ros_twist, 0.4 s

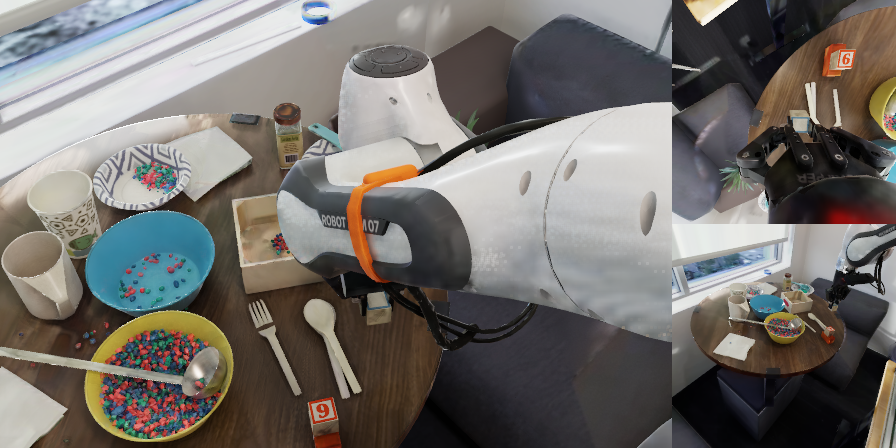R 484 -152 102, -2 2 -100, 48 88 1, 29. Camera 130 184 787, 53 -41 -74, -63 -78 -2

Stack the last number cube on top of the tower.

twist: {linear: {x: -0.078, y: 0.202, z: 0.018}, angular: {x: -0.01, y: 0.00, z: 0.05}}
gripper: {position: 0.000}
